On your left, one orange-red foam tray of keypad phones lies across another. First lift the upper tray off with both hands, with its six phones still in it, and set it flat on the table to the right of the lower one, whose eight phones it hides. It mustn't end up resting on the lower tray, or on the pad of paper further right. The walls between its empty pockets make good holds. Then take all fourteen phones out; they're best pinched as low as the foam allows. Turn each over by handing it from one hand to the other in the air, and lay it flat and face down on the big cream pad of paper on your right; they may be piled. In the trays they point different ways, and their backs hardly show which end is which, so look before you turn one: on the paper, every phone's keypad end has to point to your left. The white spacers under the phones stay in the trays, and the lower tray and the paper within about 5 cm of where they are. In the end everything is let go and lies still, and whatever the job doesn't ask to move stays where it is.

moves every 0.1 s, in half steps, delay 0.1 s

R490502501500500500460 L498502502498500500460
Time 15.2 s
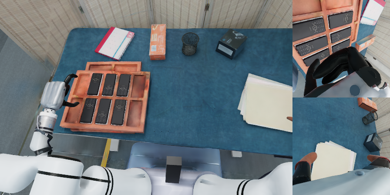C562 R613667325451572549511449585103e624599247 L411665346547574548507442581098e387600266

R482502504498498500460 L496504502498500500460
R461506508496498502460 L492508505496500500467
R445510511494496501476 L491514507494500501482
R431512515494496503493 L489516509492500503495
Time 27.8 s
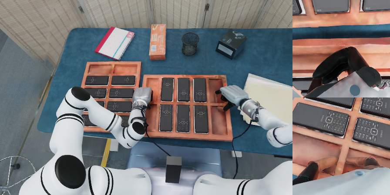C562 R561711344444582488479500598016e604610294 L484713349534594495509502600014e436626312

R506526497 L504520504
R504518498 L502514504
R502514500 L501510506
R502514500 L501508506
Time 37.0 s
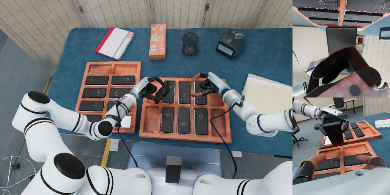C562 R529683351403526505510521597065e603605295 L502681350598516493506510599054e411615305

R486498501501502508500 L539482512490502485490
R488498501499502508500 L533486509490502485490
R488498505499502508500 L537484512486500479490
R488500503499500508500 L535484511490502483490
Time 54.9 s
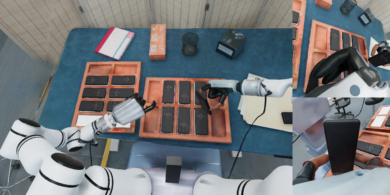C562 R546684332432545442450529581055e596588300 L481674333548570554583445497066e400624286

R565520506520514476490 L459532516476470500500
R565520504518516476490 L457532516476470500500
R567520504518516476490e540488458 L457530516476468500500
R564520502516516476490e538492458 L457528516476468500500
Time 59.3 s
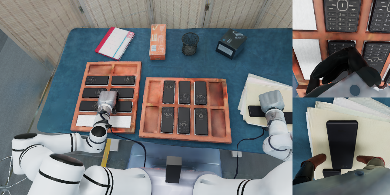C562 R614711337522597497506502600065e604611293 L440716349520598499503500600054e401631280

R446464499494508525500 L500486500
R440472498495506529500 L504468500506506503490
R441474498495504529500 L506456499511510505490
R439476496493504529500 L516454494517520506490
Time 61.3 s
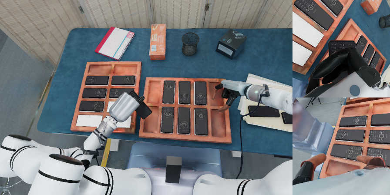C562 R552687335434563460479536591065e614588281 L472684338531582548577449539054e397626278

R441478498486490525500 L543466486526530501490
R440478498484490526500 L543466486526530499490
R438478498484488526500 L545468486524532500490
R437476496484488526500 L545466486526532499490
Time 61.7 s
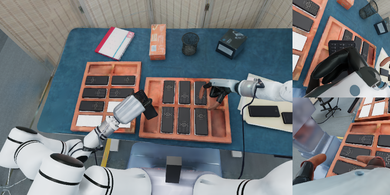C562 R539683334428546448465540585065e615599280 L481677335541573554583445511054e400626284

R437476496484490526500 L543466486526530499490
R438476498482490524500 L545466486526530499490
R435476496482488524500 L543466486526532499490
R435476494482486524500 L545466486526532499490
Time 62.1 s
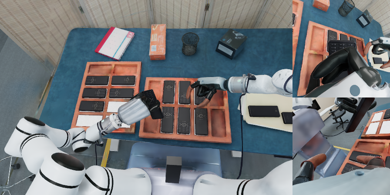C562 R527678334426526439452543577065e612609285 L490671332553563556583446483054e404626291

R437478490482486524500 L545466488526530497490
R463486494489492513500 L527480491514518499490
R467488491489494511500 L523482494514516499490
R465486491487492515500 L527480493518520498490
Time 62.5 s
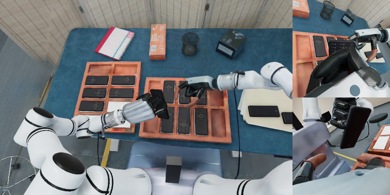C562 R518675332428511432442543569065e606615290 L496667330562556555578450463054e409625298

R467488489489492515500e473532515 L525480493516518498490
R473490489489492511500 L522486494514516499490
R477492488491494509500 L520488498512516499490
R479490488491494509500 L518488498512514499490
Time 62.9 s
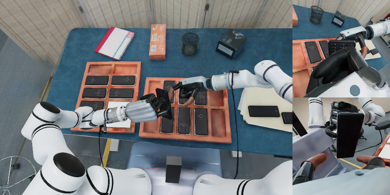C562 R512673330431499428435543562065e601620293 L501664329569550553573454449054e413625301

R487492491493496507500 L514490499510510497490
R489494493496498504500 L512494499504506498490
R489496491 L512496501502504500490
R487494489498498504500 L511496505
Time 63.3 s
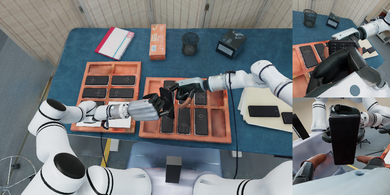C562 R509671328432495427432543560065e599621294 L503663329572547551570456443054e417626304

R491496493 L509498505502502500490
R493498495498498500490 L506500503
R493498495500500500490 L506498503
R495498494500500500469 L504498502
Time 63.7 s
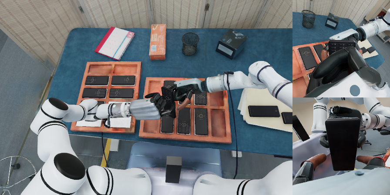C562 R508670327433493426431542559064e599622294 L504663330572547551569457442054e418626304

R500500498500500500472 L502498502
R502502500500500500484
R500500498500498500484
R502500498500498500484
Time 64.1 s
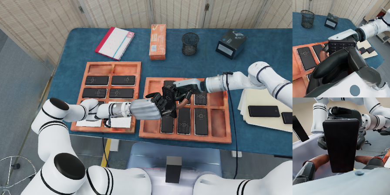C562 R507670327433493426431542559055e599621294 L505663330572547551569457442054e418626304

hold
hold
hold
hold
L500498500500500500525
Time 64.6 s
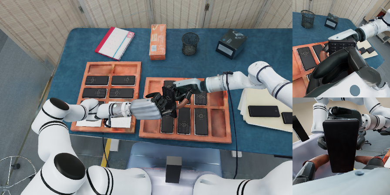C562 R508670327433493426431542559055e599621294 L505663330572547551569457442054e418626304

L500498500500500500525
L500500500500500500512
hold
hold
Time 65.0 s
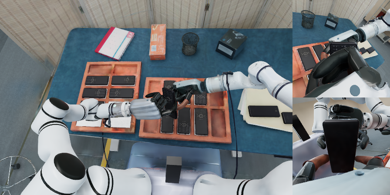C562 R508671327434493426431542558055e599622294 L505663330572547551569457442066e418626304

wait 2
R507502507 L496498496
R513506513 L489496493
R534510515502504496490 L475496488496496500500
R550512515505506491490 L462498482492492501500
R564516516507508487490 L455508490488488501500
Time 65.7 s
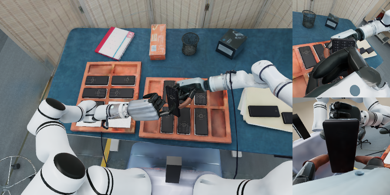C562 R514673330431497427434544561055e601621293 L501662327571548552570455445066e414625302

R567518511507508485490 L452516501486484501500
R567518510507508485490 L452518503486484501500
R569518509507508485490 L452520507486486501500
R569518507507506485490 L453520511486484501500
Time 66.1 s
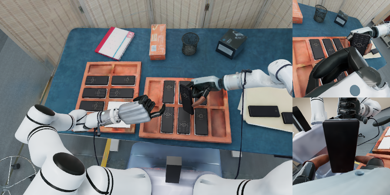C562 R528676332427507432442547567055e606617289 L491665328566553553575450457066e408625297

R569516507507506485490 L453520511488484501500
R569516507506508483490 L455522510486484501500
R571518507506508483490 L455522512486484501500
R567518508506506483490 L455522512486484501500
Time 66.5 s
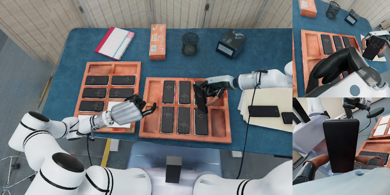C562 R542680334426519436451549572055e611613284 L482669330559559555580447471066e405625292

R567518508506506483490 L455524512486484501500
R571516509508506483490 L453524513486484499500
R569516507506506483490 L455522512488484499500
R567518508506508481490 L457520510484482500500
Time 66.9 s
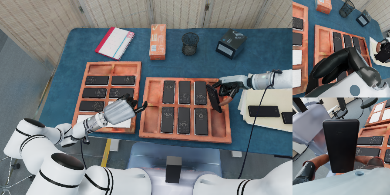C562 R556683336426530440460551576055e614609281 L473674333553564556582445486066e402626288

R569518509510508477490 L457522510480480500500
R571518507510508475490 L455524512480476502500
R569516507510508475490 L455524512480476502500
R567516508509506473490 L455524510480476502500
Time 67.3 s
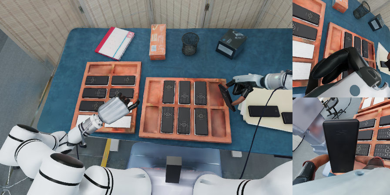C562 R570687338429547447473551582055e617604277 L465678336544572553583444506066e399625283

R567516508509506473490 L453524513480476500500
R569516507510504475490 L455524510480476500500
R569518507510504475490 L455524512480476500500
R569518507509504473490 L455524510480476500500
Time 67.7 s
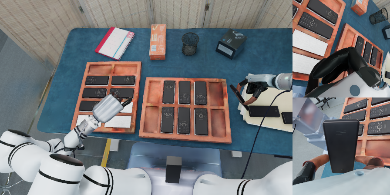C562 R584690340437563454486549586055e619598274 L456683338536579549579446528066e396622279

R567516508509502473490 L453522513480476500500
R569516507509502473490 L453522513480476500500
R567516508509502473490 L453522513480476500500
R567518508509500473490 L455524510480476500500
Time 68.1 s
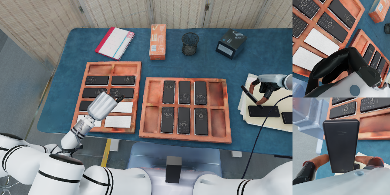C562 R599694341449576460497545589055e619594273 L446687341528586543573451549066e393619276

R567516508510498475490 L455522510480476500500
R567516508510500475490 L455522510480476498500
R567516510509500473490 L453522513480476498500
R567516508509496473490 L455524512480476498500
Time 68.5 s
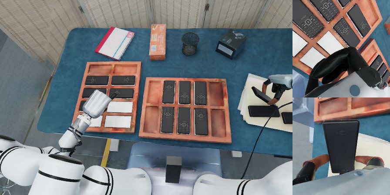C562 R613697343464587466506539592055e618591274 L437692343523591535562459567066e391616275

R567516510511496473490 L455522512482476498500
R569516509512496475490 L455522510480476498500
R571516507511494473490e481496534 L455522510480476498500
R567516510512496475490e483506532 L455522512480478498500
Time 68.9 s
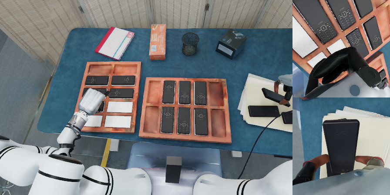C562 R627700345482594473510529595055e615590280 L428696346520595525548468582066e391612275

R567518508512494475490 L457522512482478498500
R567516510514494475490 L457522512482476498500
R567518508514496477490 L459522512480476496500
R565522506512496479490 L459522512479478494500
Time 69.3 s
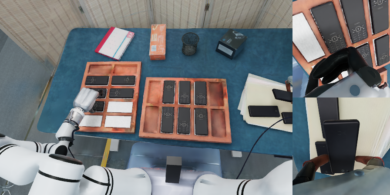C562 R641704347501598481510519598055e614595283 L419701348518597515533480592066e390609276

R565522508512494477490 L459526512482478496500
R537514504509496487490 L477516506490488499500
R528518503509496489490 L482516506490488497500
R535524505510494483490 L478520506485484495500
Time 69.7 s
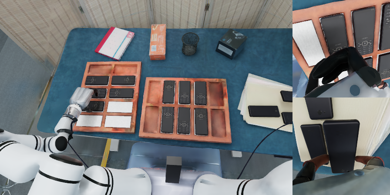C562 R650707348513598489509510599055e614604281 L414705350520598507521489597066e391607279

R528522501509496487490 L480516506488486497500
R516524500507496489490 L488516505490488497500
R514522503507496489490 L492518503490490497500
R508524501507496491490 L494516503492492497500
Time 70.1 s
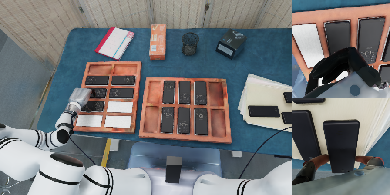C562 R655712349522597495506504600055e614612280 L410709351522598501511496599066e392607281

R506518499505498493490 L496512500494494499500
R504512500 L498510500496496498500
R502512500502498498490 L502510500
R502514502 L502510500498498500500
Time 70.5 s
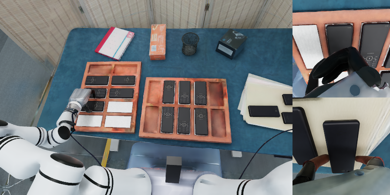C562 R656715349525597498505501600055e613618279 L410711351523597499508499600066e392607283

R498514500 L502510500
R498512498 L500508500
R500510498 L498506500
R500506500
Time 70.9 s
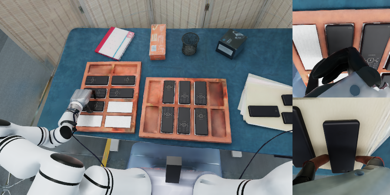C562 R656717349526597498505501600055e612621279 L410713351523597498508500600066e393609283

hold
hold
hold
hold
R500500498500500498525 L500512498
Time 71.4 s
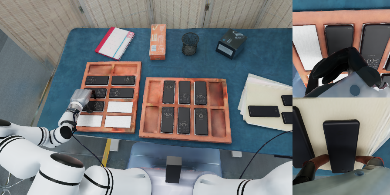C562 R656718349526597498505501600055e611622279 L410713351523597498508500600066e393609283

R500500500500500498525 L500520496498498500500
R498502500500500500515 L502518496498498498494
R500500500500500500505 L500510498500500500494
R500490500 L500502500500500500467
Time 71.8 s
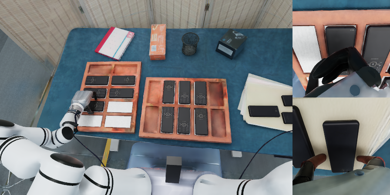C562 R656718349526596498505501600065e612621279 L410716351523597498507500600066e393611283

R500480500 L500500500500500500469
R484464502501502506500 L498500500500500500484
R466454503501502512500 L500500500500500500484
R448458505502502520500 L500490500500500500484
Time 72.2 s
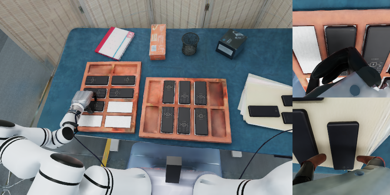C562 R653712348522597497505502600065e614614279 L410716350523597498507500600054e393611283

R438468504501504526500 L500480500
R432476503499504528500 L508464503500498496490
R432480503499504526500 L521450506499498490490
R430482503498504522500 L541452508499500486490
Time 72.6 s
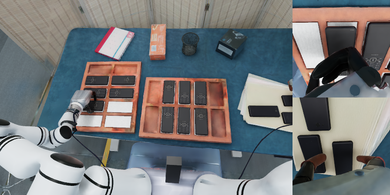C562 R639707349503600497508503600065e616603279 L413710350527596497506502600054e393606284

R428484503500502520500 L553462507496498484490
R430484503500502520500 L561468504496498482490
R432484503500504520500 L561472506496498482490
R430482503500502518500 L563476506496498482490
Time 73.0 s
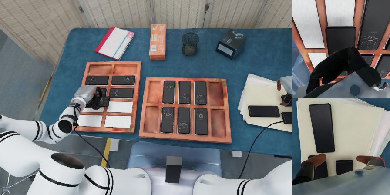C562 R625704349488599496510505599065e616597280 L424703351539592495505504600054e393600286

R428482503500502518500 L565476506496498482490
R430482503500502518500 L565476506496498482490
R430482503500502518500 L565476508496498482490
R430482503500502518500 L565478508496498482490
